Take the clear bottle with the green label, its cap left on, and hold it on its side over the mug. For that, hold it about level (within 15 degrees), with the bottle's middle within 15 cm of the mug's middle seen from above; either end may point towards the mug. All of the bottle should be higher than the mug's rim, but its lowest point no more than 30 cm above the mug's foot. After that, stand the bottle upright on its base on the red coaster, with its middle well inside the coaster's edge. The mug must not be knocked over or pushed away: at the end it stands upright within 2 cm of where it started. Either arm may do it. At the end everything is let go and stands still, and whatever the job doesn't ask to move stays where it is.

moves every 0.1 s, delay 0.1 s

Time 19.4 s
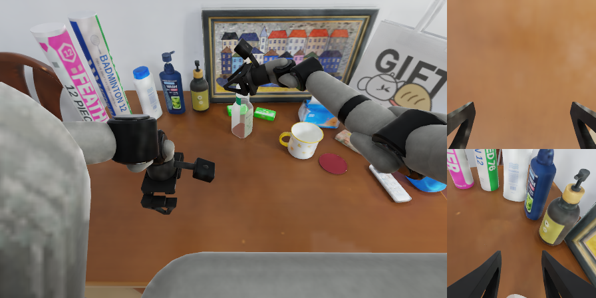C546 R503594411416544533532491594038e570559308 L468618322499600499500499400089e415530270

R495499502497499503490
R495498501497499502490
R494498500498498502490
R493499498
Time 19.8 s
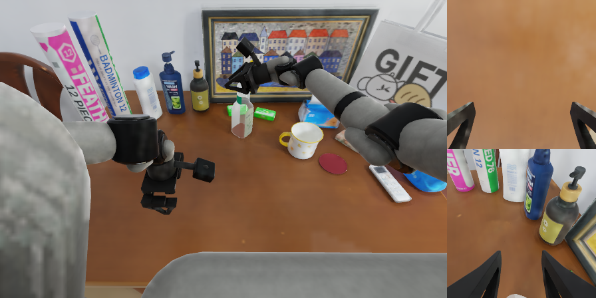C546 R504594412415543531533496594038e567557309 L468618322499600499500499400089e415530270

R493499497
R493498497
R493498497
R494497498
R494497498
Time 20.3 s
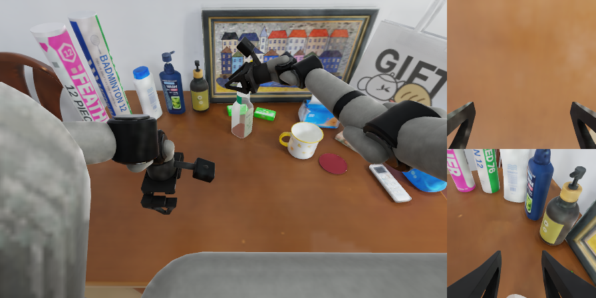C546 R504594412415543531532496595038e566557310 L468618322499600499500499400089e415530270

R495498499
R499499500
hold
hold
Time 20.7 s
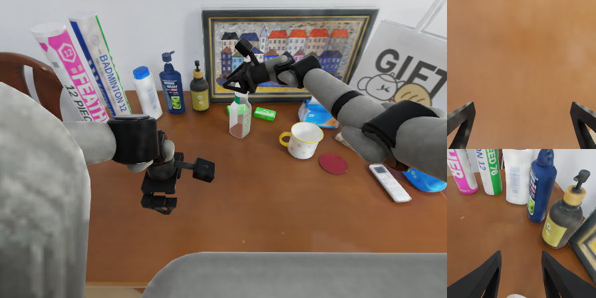C546 R502593412414542530531496595038e566557310 L468618322499600499500499400089e415530270

hold
R500500500500500500540
R500500500500500500540
R500500500500500500540
R500500500500500500528
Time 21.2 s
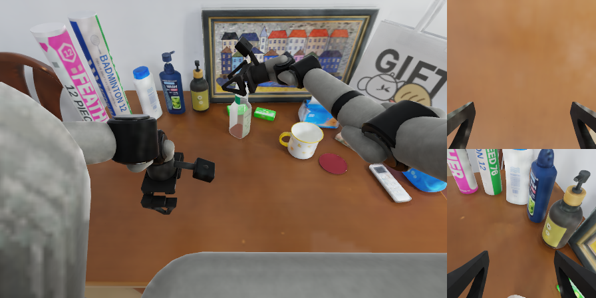C546 R502593412414542530531496595076e566557310 L468618322499600499500499400089e415530270

R500500500500500500513
R500500500500500500506
hold
hold
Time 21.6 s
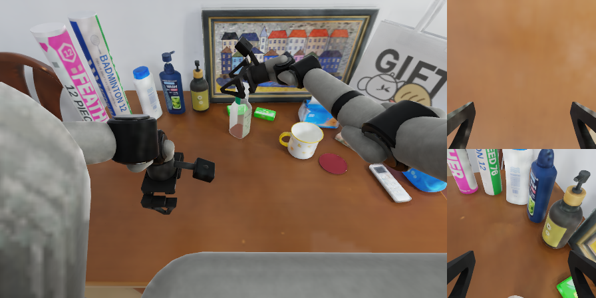C546 R502593412414542530531496595088e566557310 L468618322499600499500499400089e415530270

hold
R508500497
R516501494
R529504490500503499500
R539511487499506499500
R538513488499507499500
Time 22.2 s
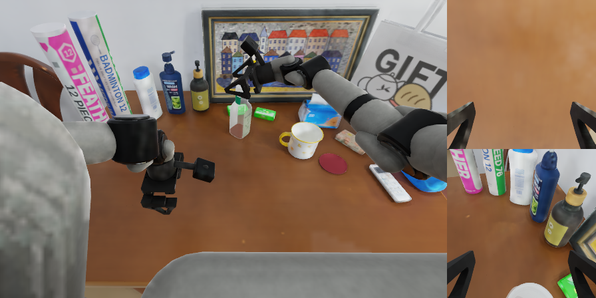C546 R508592407414540530531495595088e576561305 L468618322499600499500499400089e415530270

R537518487498511500500
R532518483498515501500
R524517485498512500500
R524524485498513500500
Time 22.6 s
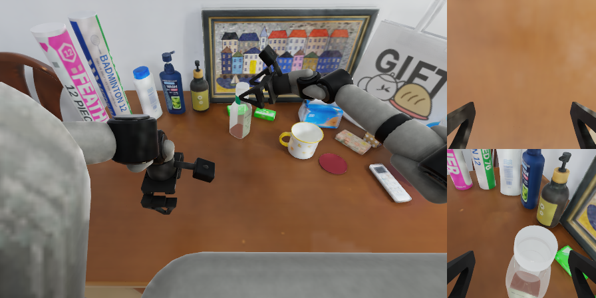C546 R519595402418539541543496590088e588566298 L468618322499600499500499400089e415530270

R523524485499516501500
R515521486498511501500
R512525490497510500500
R510522494499511500500
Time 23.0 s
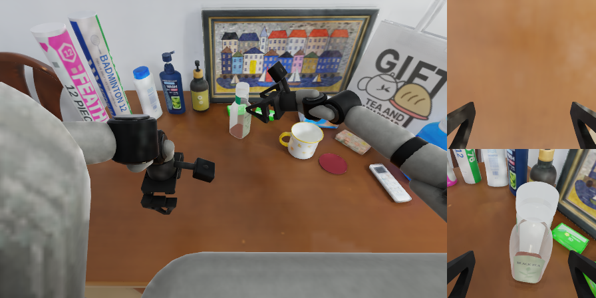C546 R525603397425538554558498582088e595571290 L468618322499600499500499400089e415530270

R506519492499510501500
R505518493499507501500
R504515496499505500500
R502511498500505500500
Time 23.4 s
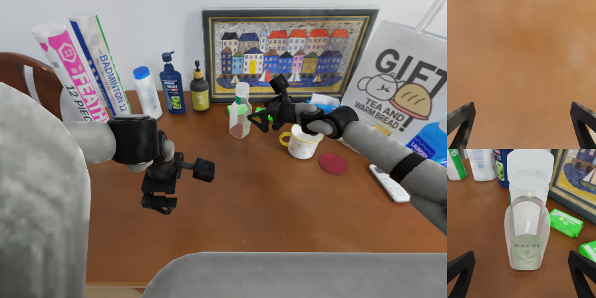C546 R527609395431538562566500575088e596576286 L468618322499600499500499400089e415530270

R501508499500504500500
R500508498500503500500
R499506499500503500500
R499506499500503500500
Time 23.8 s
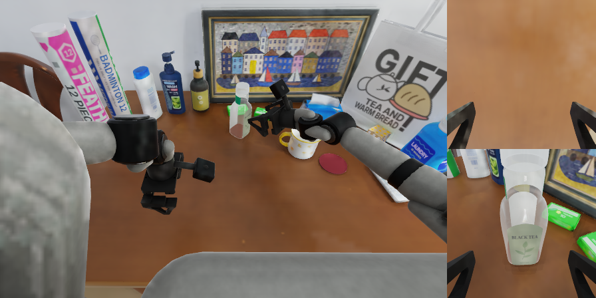C546 R528612395433538564570500572088e596577285 L468618322499600499500499400089e415530270

R499506499
R500506499500503500500
R500506500
R500505499
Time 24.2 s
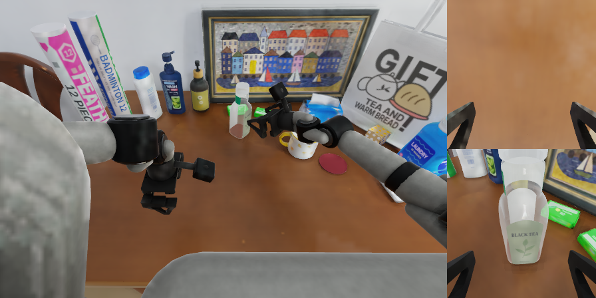C546 R528614395435537566571501570088e595579285 L468618322499600499500499400089e415530270

R500502500
hold
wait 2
R501501500
R496507509501498499500
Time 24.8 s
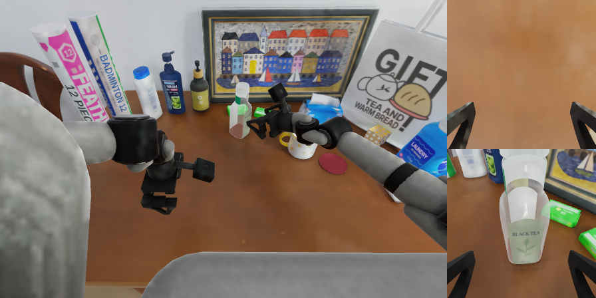C546 R528614395435537566572501570088e594579285 L468618322499600499500499400089e415530270

R490513516501494499500
R482510520500494500500
R477496520501497501500
R476490518
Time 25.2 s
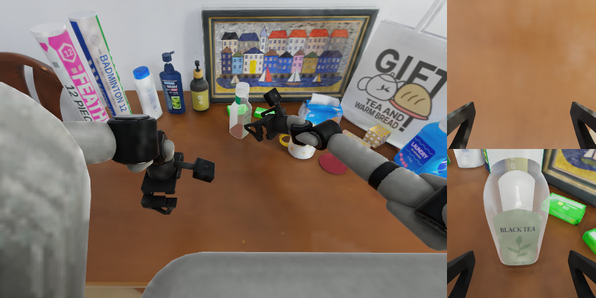C546 R525622400434539564569500572088e588580289 L468618322499600499500499400089e415530270

R482492515
R490496513
R493497509
R493495508
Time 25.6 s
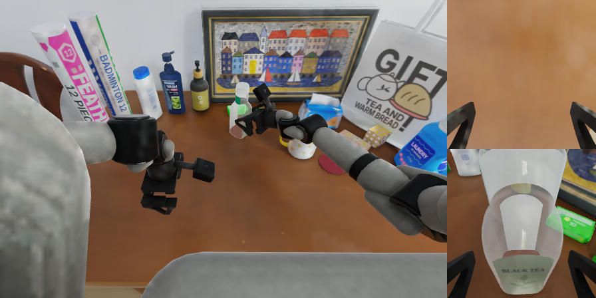C546 R518621405433538564569500573088e581580294 L468618322499600499500499400089e415530270

R493494507
R495494507
R496494506
R496495506
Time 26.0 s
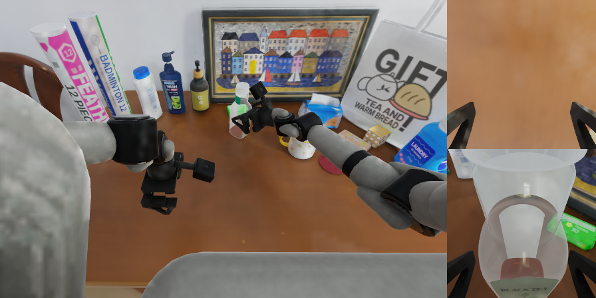C546 R516621407433538564569500573088e578579296 L468618322499600499500499400089e415530270

R496495505
R496495505
R497495505
R499495503500499500460
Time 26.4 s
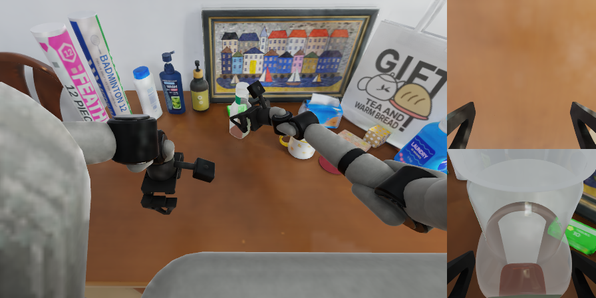C546 R514621409433538564569500573088e576579297 L468618322499600499500499400089e415530270

R500495502500499500460
R501496502500499500460
R501497501500500500460
R501497502500500500460
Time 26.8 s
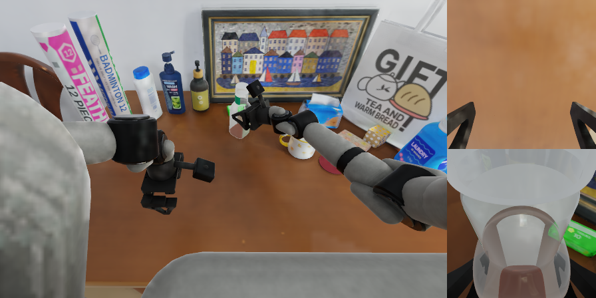C546 R514620409432538563568500573062e575578298 L468618322499600499500499400089e415530270

R501497502500500500460
R501496502
R500498500
hold
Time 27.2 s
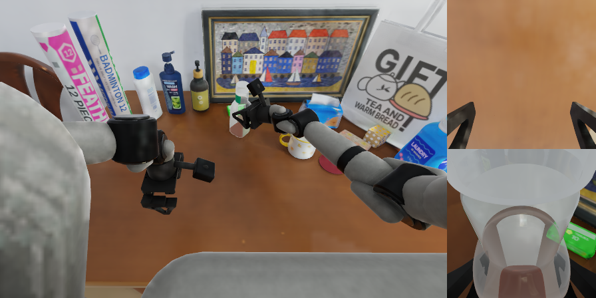C546 R514619410432538563568499573062e576578298 L468618322499600499500499400089e415530270

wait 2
R500491500
R500481500
R503464500504499497490
R506456501508498493490
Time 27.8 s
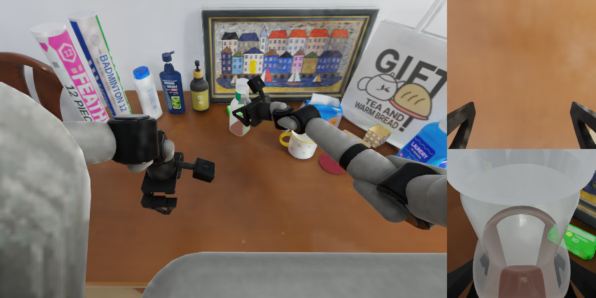C546 R514615409432538562567500574062e577577298 L468618322499600499500499400089e415530270

R510463501511497488490
R513474501512496485490
R515482499512496484490
R517481499513496484490
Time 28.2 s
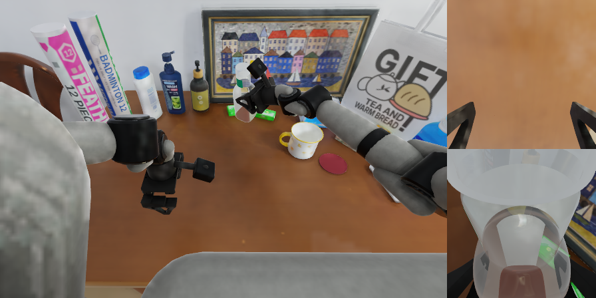C546 R517602409434541564561479576062e584571298 L468618322499600499500499400089e415530270

R519479500514496485490
R521478500514496485490
R525482499514496485490
R526484498514495485490
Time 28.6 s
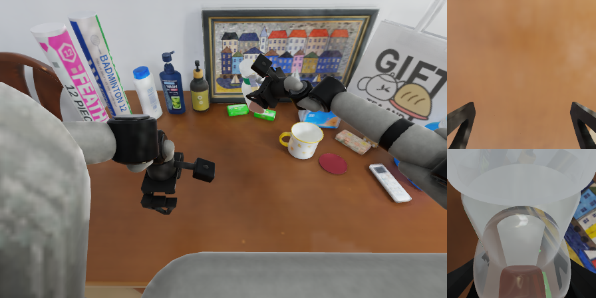C546 R525596408439543566549454575062e591564296 L468618322499600499500499400089e415530270

R530487498513495484490
R531488497513495484490
R533490496514495485490
R534493495513495485490
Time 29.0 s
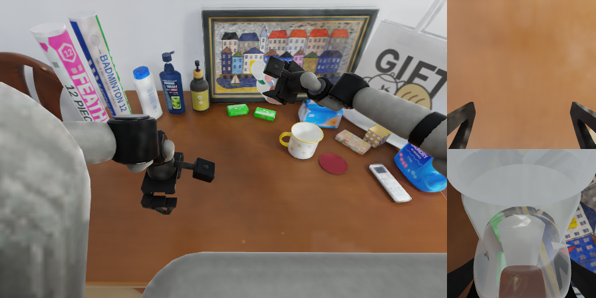C546 R537591407444544570531433567062e599558292 L468618322499600499500499400089e415530270

R536497496513496485490
R537496496513495485490
R522496497508497491490
R525500498508498491490
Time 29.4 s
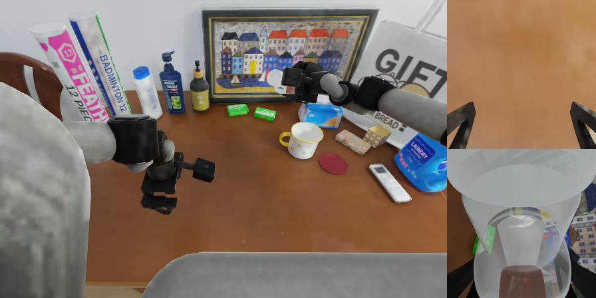C546 R550590405448544573511419557062e604554288 L468618322499600499500499400089e415530270

R530503497511496489490
R526504497508497492490
R530507497507498491490
R529506496511496488490
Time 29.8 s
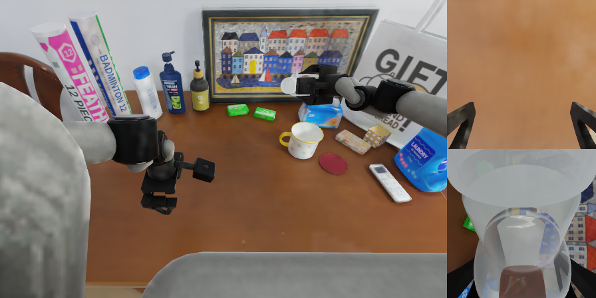C546 R560591404450543576495412547062e607551285 L468618322499600499500499400089e415530270

R524504497508498492490
R526507498506499493490
R521505497508496492490
R521506497508497492490
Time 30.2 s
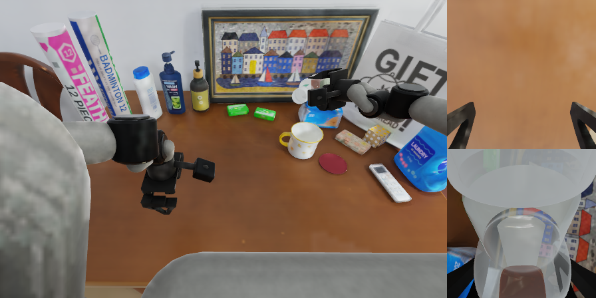C546 R569593403453541578483409538062e609551284 L468618322499600499500499400089e415530270

R514506497505498495490
R511505498503499497490
R509503499503499498490
R510504499503499498490
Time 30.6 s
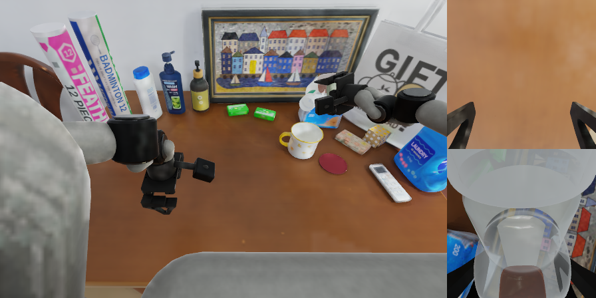C546 R574596402454540579474409531062e609551283 L468618322499600499500499400089e415530270

R508504498503499499490
R506503498502499499490
R505503498
R506502499502499499490
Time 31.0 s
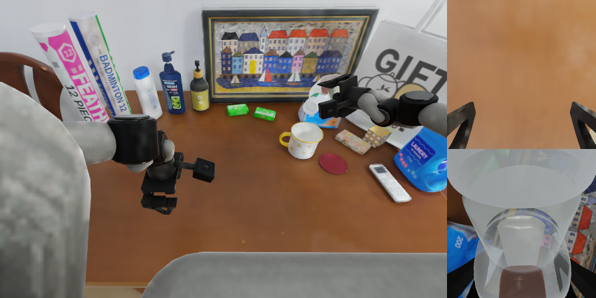C546 R577597402454540580472409530062e609552283 L468618322499600499500499400089e415530270

R505502499
R504503498502499500490
R503502499
hold
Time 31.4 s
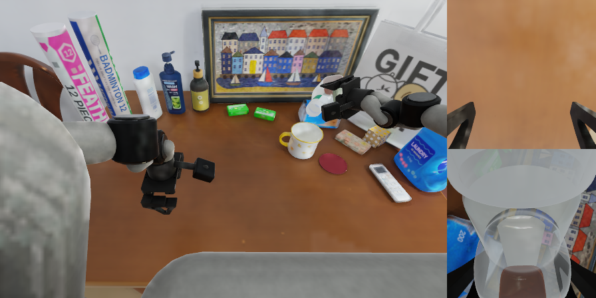C546 R580599402455539580470409528062e609552283 L468618322499600499500499400089e415530270

hold
R498499499
R498499499
hold
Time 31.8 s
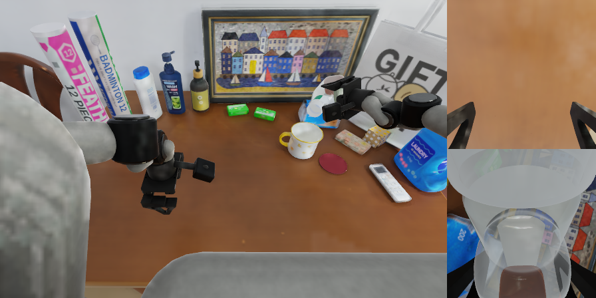C546 R580598402455539580470409527062e609552283 L468618322499600499500499400089e415530270

hold
hold
hold
R502495495499501502490
R504492489497502504490
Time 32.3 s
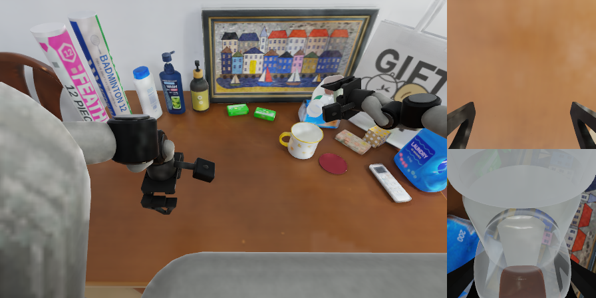C546 R579598401454538580471408527062e610552282 L468618322499600499500499400089e415530270

R507490485493504508490
R510492484490506512490
R510493484488506513490
R509495483488506513490
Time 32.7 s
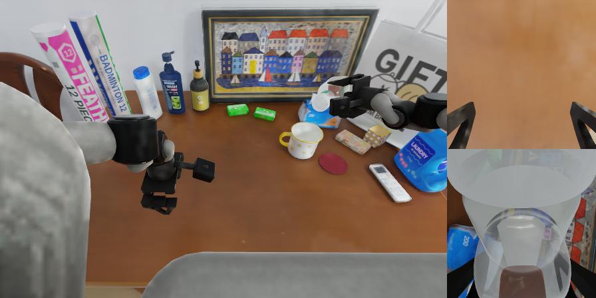C546 R581593395451537579490408537062e614547277 L468618322499600499500499400089e415530270

R509497483488506513490
R508498483488507513490
R508499484488507514490
R507500484488506514490
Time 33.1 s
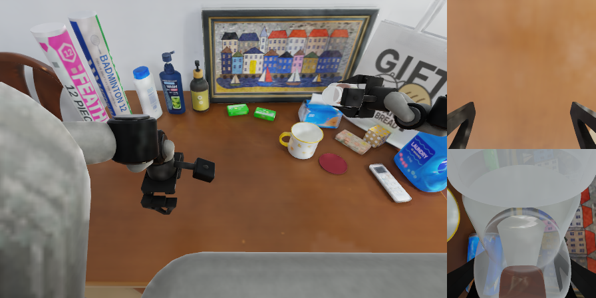C546 R583590390450538578510413549062e616542272 L468618322499600499500499400089e415530270

R507501484488506514490
R506504483487505514490
R506506484487505514490
R506506485488505513490
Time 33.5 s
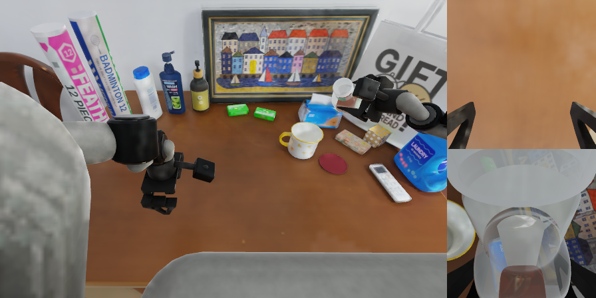C546 R586589385448538577535428560062e618538268 L468618322499600499500499400089e415530270

R504509484487505514490
R503510484487505515490
R504512485487506514490
R503514486487505514490
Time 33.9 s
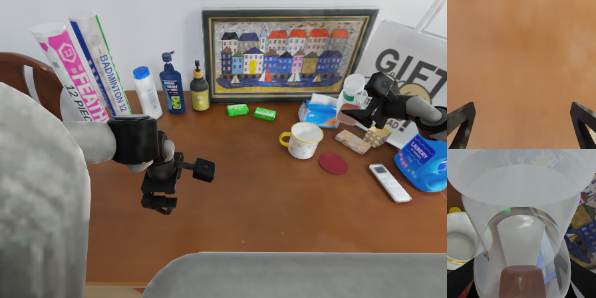C546 R588590380447538575551444565062e619536265 L468618322499600499500499400089e415530270

R502516486487505515490
R503517487487505515490
R502520487487505515490
R502521488488505515490
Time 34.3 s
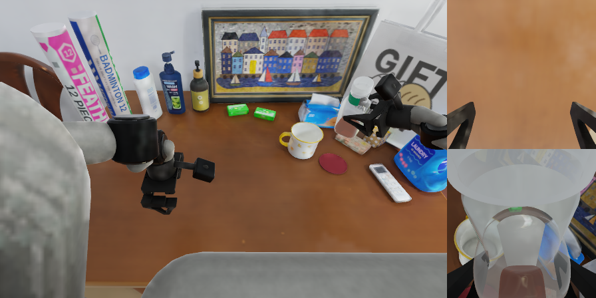C546 R589596376444537574568469567062e619536264 L468618322499600499500499400089e415530270

R502525488487505515490
R502527489487505515490
R503530491490504510490
R500530493493501506490
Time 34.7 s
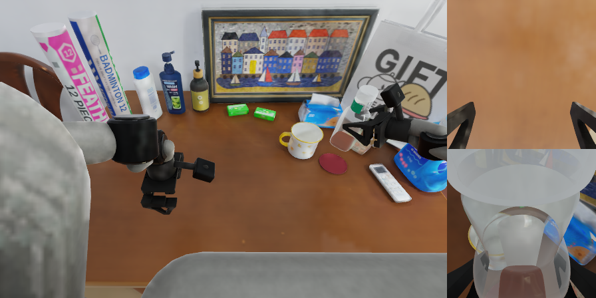C546 R591603374443537574576489564062e619538264 L468618322499600499500499400089e415530270

R497528493495500505490
R497521494496500505490
R497515495497500504490
R498511497
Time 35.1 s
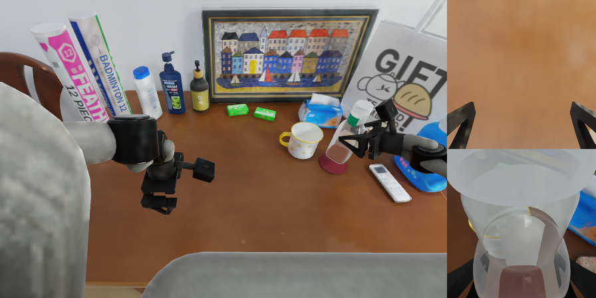C546 R591613372442538572578498563062e619543265 L468618322499600499500499400089e415530270

R498509498
R498508498
R498506499
R498505499
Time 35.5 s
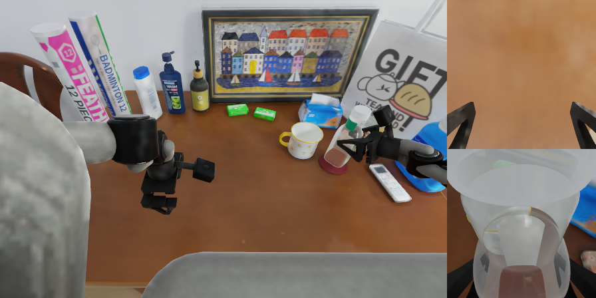C546 R591616372443538573578499562062e619546265 L468618322499600499500499400089e415530270

R498506498
R498506498
R498505498
R497503498
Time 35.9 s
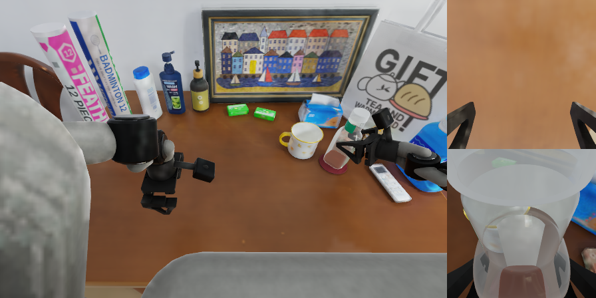C546 R591618372443538573578499562062e619547266 L468618322499600499500499400089e415530270

R497501499
R498500499
R498500498
R498500498
R498500498
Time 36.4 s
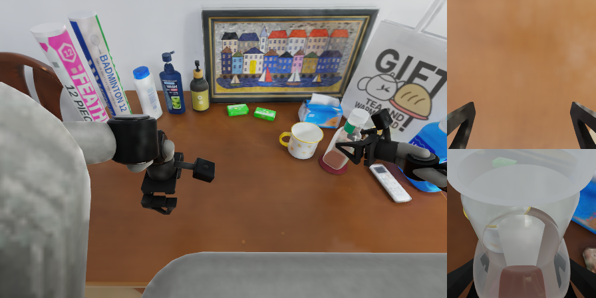C546 R591619372442538573578499562062e618548266 L468618322499600499500499400089e415530270

hold
hold
hold
hold
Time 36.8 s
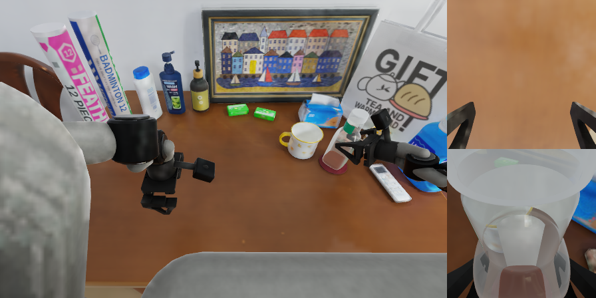C546 R590619371442538572578500563062e618548266 L468618322499600499500499400089e415530270

R500500500500500500529
R500500500500500500529
R500500500500500500526
R500501499500500500507
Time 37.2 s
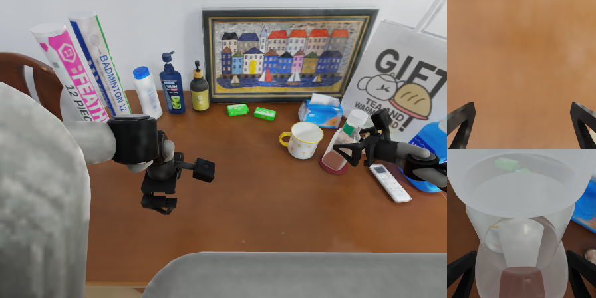C546 R590618371441537572577500563088e618548266 L468618322499600499500499400089e415530270

hold
hold
hold
R504499495
R509496490
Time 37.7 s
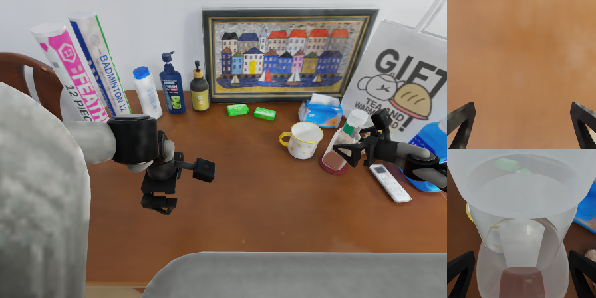C546 R590618371441537572577499563088e619546265 L468618322499600499500499400089e415530270

R517492481
R521489475
R520491477
R520482478
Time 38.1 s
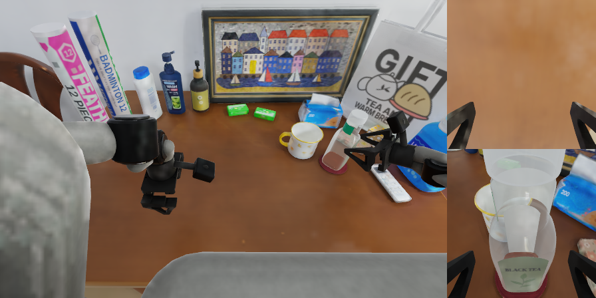C546 R596615364441537572577499564088e620541261 L468618322499600499500499400089e415530270

R519472476
R516466483
R512462493
R503474500
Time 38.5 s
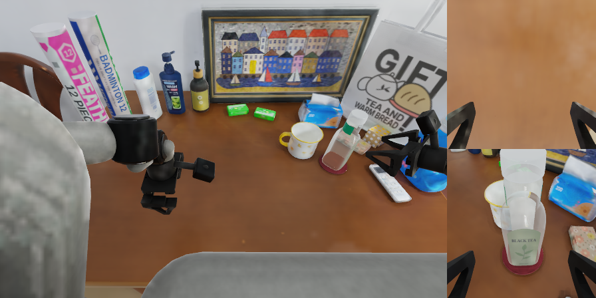C546 R603606356442538572577500563088e621531256 L468618322499600499500499400089e415530270

R500490500
hold
hold
hold
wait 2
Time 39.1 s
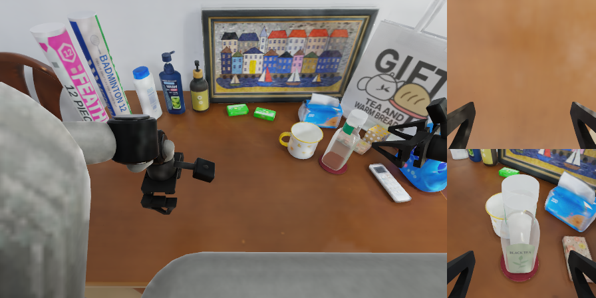C546 R603601356442537572577498563088e620527255 L468618322499600499500499400089e415530270

hold
hold
hold
hold
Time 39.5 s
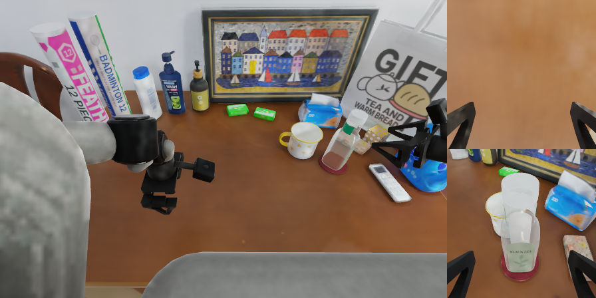C546 R603601356442537572577499563088e620527255 L468618322499600499500499400089e415530270

hold
hold
hold
hold
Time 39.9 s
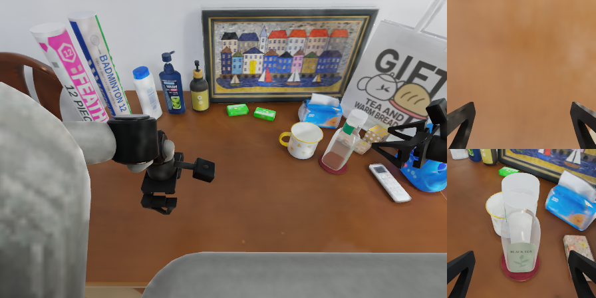C546 R603601356442537572577499563088e620527255 L468618322499600499500499400089e415530270

hold
hold
hold
hold
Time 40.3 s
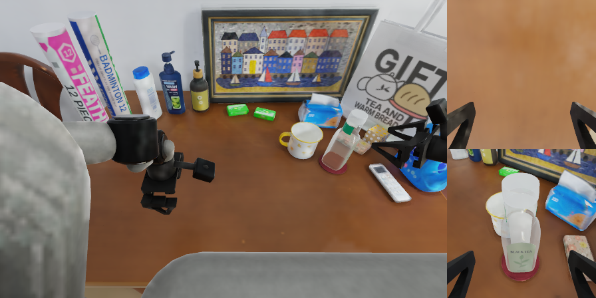C546 R603601356442537572577499563088e620527255 L468618322499600499500499400089e415530270

done
